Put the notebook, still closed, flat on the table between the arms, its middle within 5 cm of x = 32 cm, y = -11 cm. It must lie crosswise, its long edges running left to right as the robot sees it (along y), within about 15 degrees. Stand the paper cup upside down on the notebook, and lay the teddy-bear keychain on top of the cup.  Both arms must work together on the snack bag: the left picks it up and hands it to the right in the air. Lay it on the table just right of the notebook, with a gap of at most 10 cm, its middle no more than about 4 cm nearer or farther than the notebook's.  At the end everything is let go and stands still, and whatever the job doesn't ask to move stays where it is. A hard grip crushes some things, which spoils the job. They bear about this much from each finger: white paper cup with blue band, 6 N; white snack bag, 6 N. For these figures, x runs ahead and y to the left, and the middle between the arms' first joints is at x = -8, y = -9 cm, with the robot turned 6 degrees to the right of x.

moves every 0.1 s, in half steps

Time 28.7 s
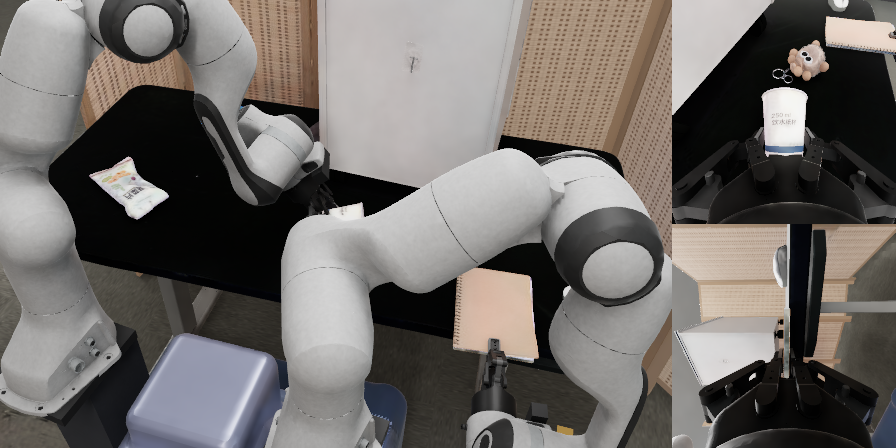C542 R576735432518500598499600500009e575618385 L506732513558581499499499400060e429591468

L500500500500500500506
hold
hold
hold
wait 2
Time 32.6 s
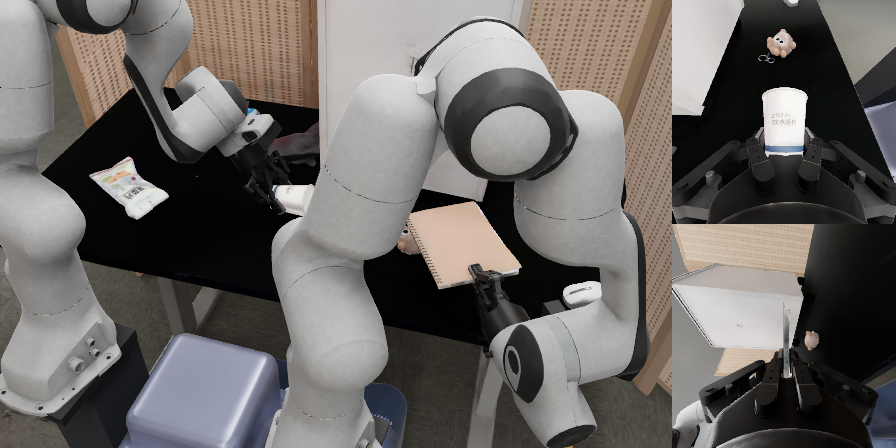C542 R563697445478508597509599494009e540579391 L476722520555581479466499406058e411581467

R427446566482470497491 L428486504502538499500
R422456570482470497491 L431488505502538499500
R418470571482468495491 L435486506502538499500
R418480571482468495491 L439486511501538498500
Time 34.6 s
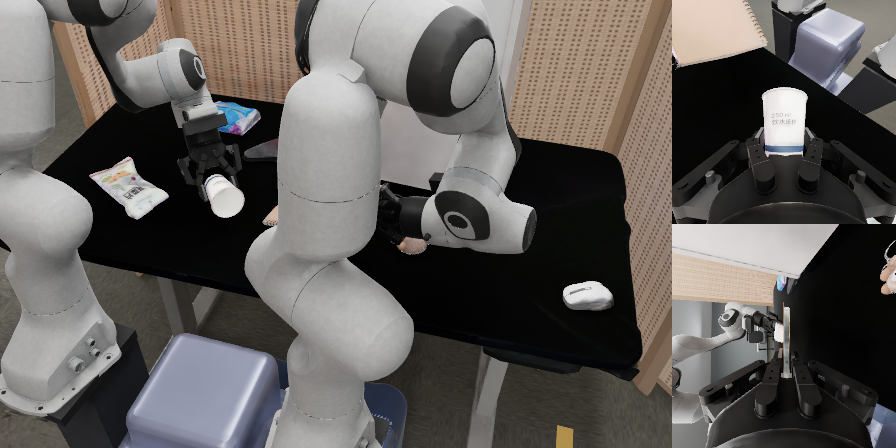C542 R512694482421533552532594488009e517572403 L439720524526581447410500456058e404583476

R456512564486484496491 L466502520500526500500
R450516566486482496491 L465502522500526500500
R448520567486480494491 L464502520501528502500
R441522573486476494491 L460502520501532502500
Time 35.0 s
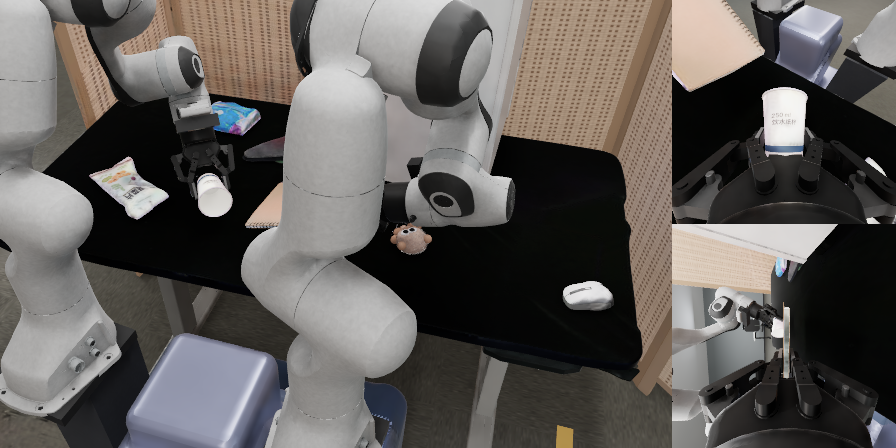C542 R503696488416537540535593489009e517574409 L434720525519580444405500468058e404584478

R434534577484474494491 L464500520501528502500
R435542579484474494491 L471500521501524502500
R449544568486482494491 L478500519501518502500
R464550558490490494491 L486500516501514502500
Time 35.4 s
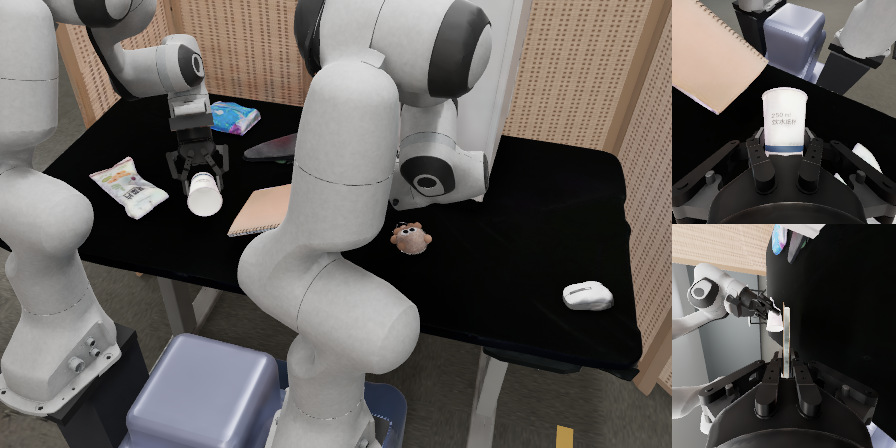C542 R494700495412540526539591490009e519577417 L430720526514580442403500477058e404585479

R478550548493498498491 L492500515500508500500
R488544539493504498491 L493500512500506500500
R493540533495506497491 L495500512
R494534531497506497491 L495500512
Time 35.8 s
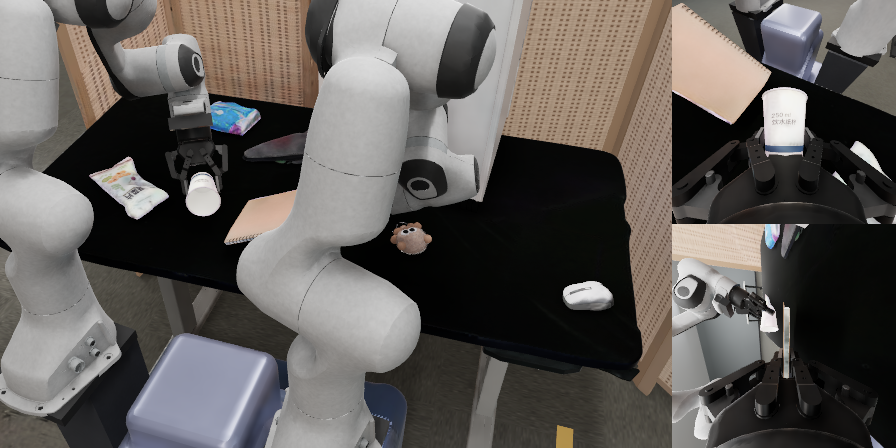C542 R492707497412541523539591488009e521580423 L430720527513580442402500479058e404585479

R494528531 L497500511
R494524531 L498500509
R494522531 L499500504
R494522529
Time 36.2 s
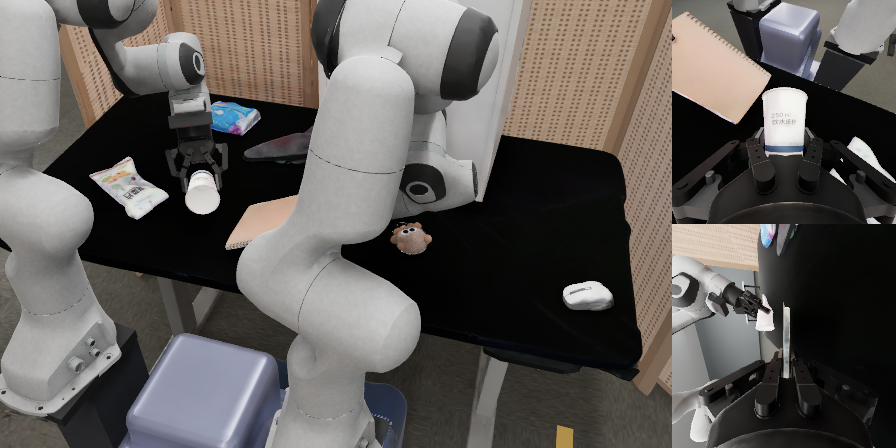C542 R492710498412541522539591487009e523582425 L429720528512580442402500480058e404586480

R494522529501506498491
R494520529501506498491
R494516529501506498491
R494510529501506498491
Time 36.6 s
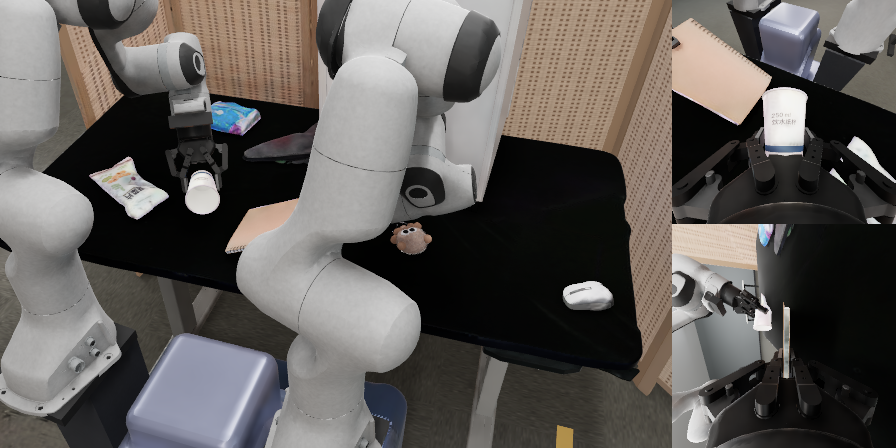C542 R491713498412541522539591487009e524584427 L429720528512580442402500480058e404586480

R494506529501506498491
R495502528501506498491
R495500528501506498491
R495500528501506496491
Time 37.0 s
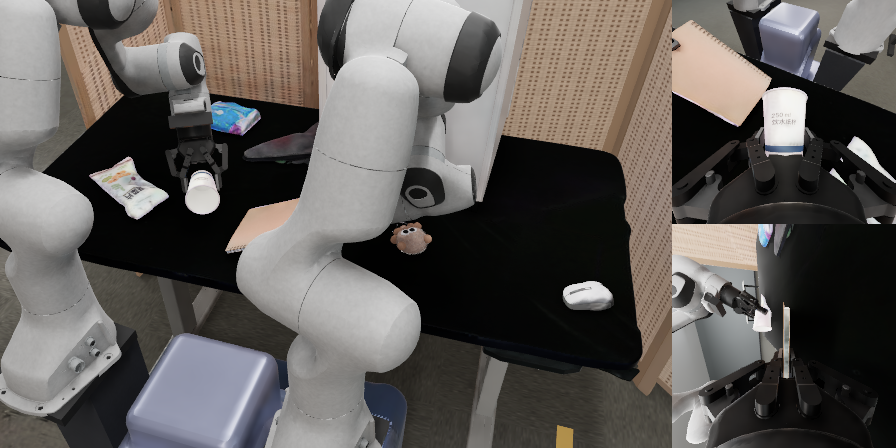C542 R491713499412541523539591488009e524584427 L429720528512580442402500480058e404586480

R494500524501506498491
R494502516
R498502507
hold
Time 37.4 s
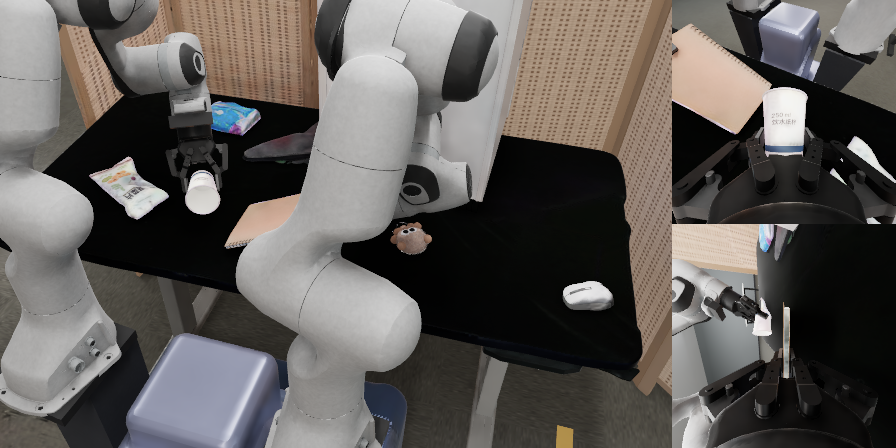C542 R490713501413542524540591488009e524584428 L429720528512580442402500480058e404586480

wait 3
R504498499
R504498499
R504498499
hold
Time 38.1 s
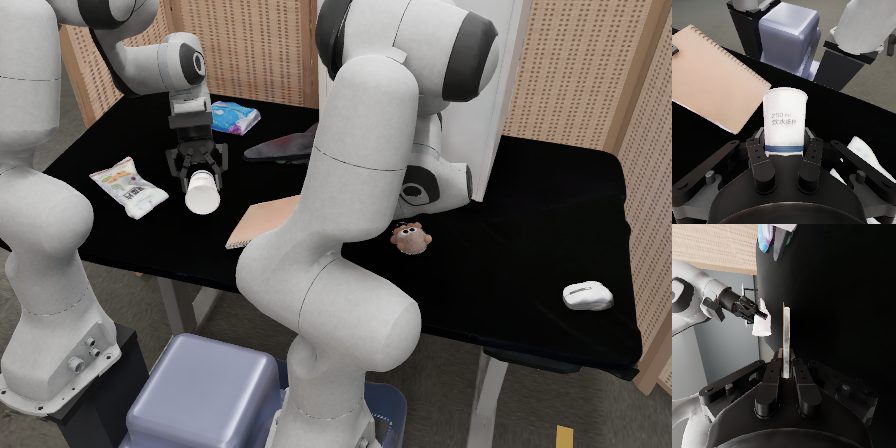C542 R491713501413542525540591487009e524584428 L429720528512580442402500480058e404586480

hold
hold
hold
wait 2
R498498499500500500514
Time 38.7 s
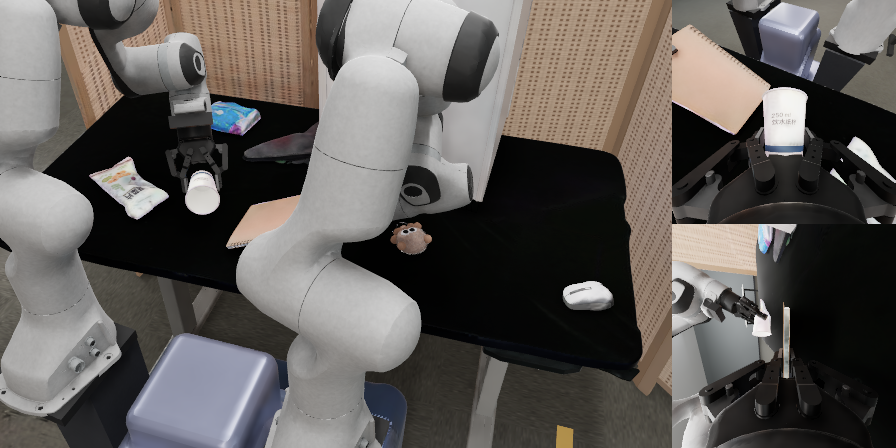C542 R491713501413542525540591487009e524584428 L429720528512580442402500480058e404586480

R498498499500500500511
R498498499500500500511
R498498499500500500509
hold
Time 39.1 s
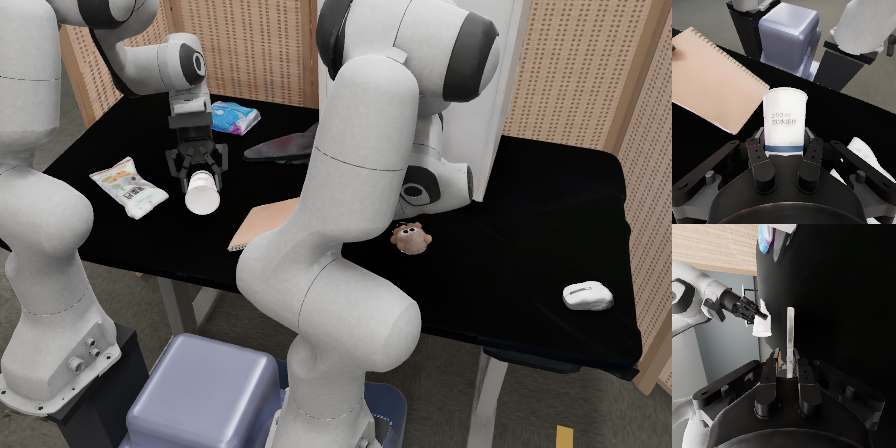C542 R491713502413542525540591487020e524584428 L429720528512580442402500480058e404586480

hold
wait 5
R499508498499498496507
R499516498498498494507
R501538498496500487520
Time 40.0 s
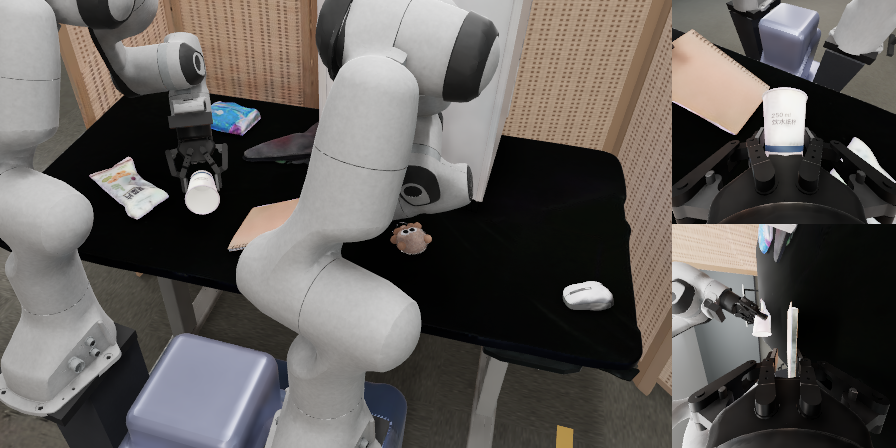C542 R491713502413542525540591487029e524584428 L429720528512580442402500480058e404586480

R501560498494500479515
R499576498489500468525
R498584499487498460517
R503574497484498457510
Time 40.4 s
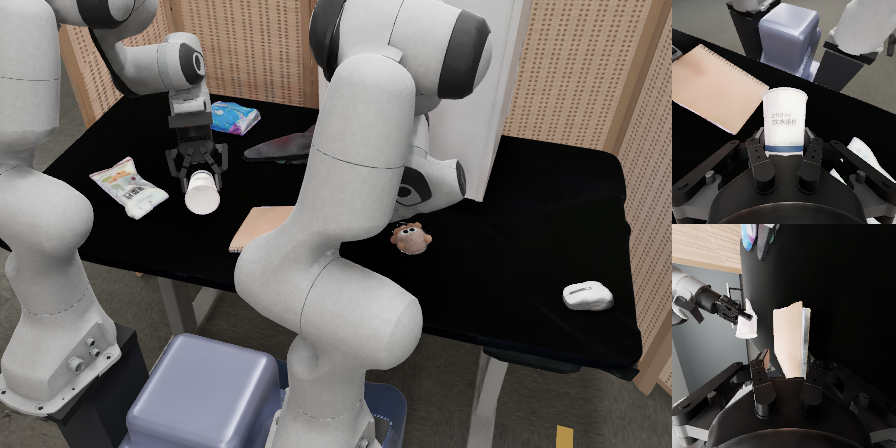C542 R491721501420555523552584484054e522585430 L429720528512580442402500480058e404586480

R513560494483500453500
R528540488486500464500
R542522480492498477500
R554490477494498487500
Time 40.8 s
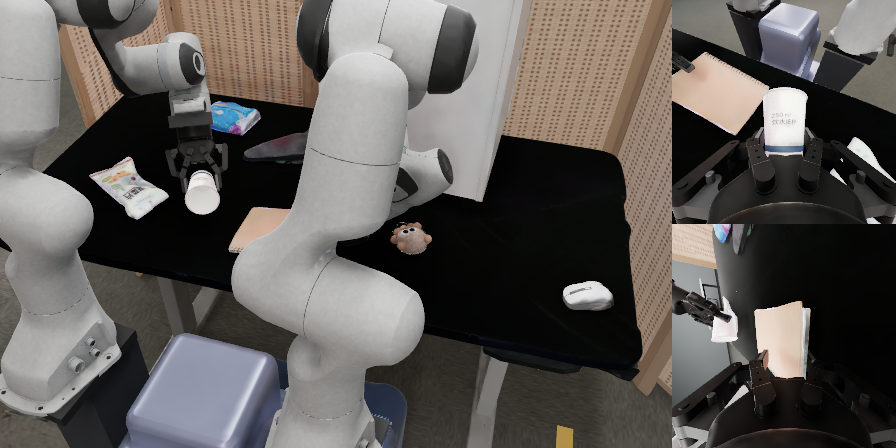C542 R493727501428566520563575480055e518584430 L429720528512580442402500480058e404586480

R566468475495500491500
R560424477496500493500
R548386478496500495500
R531382479
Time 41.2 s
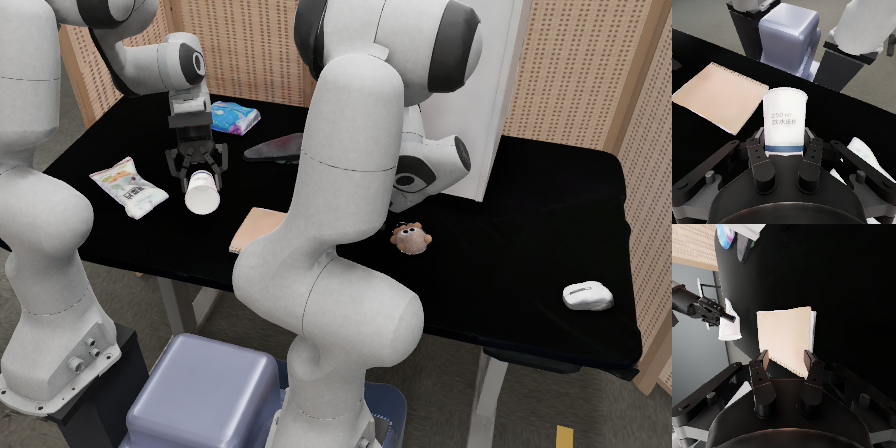C542 R500718500429567520564574480055e517580424 L429720528512580442402500480058e404586480

R523396477498500494500
R514438475496500493500
R509474473495500495500
R509500474495500495500
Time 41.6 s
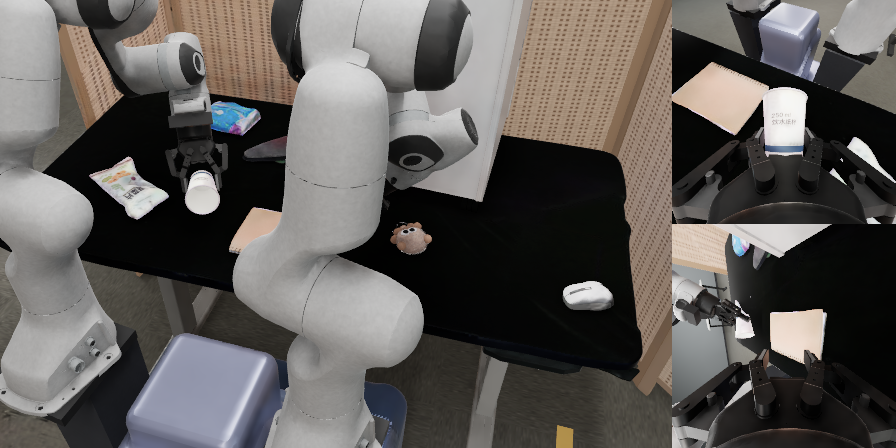C542 R501706500430568521565574480055e513575415 L429720528512580442402500480058e404586480

R511512478495500495500
R512512482495498495500
R513510486495498495500
R512508490
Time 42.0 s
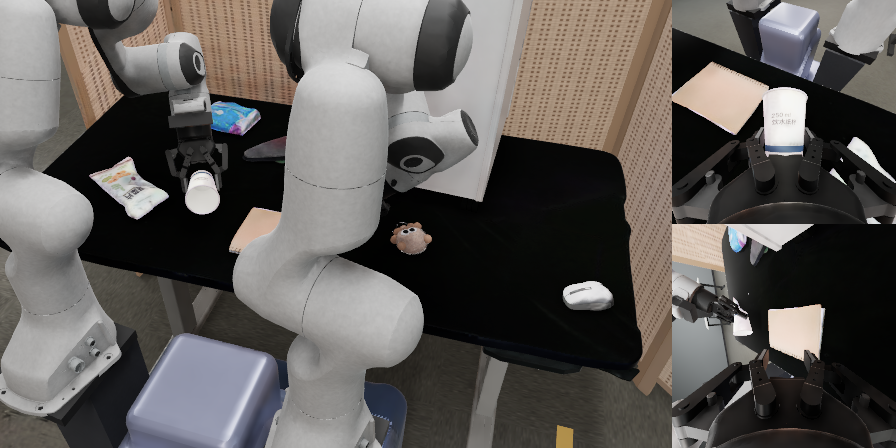C542 R502707498430569519566573480055e512575414 L429720528512580442402500480058e404586480

R509506495
R506504498
R502504501
R502502501
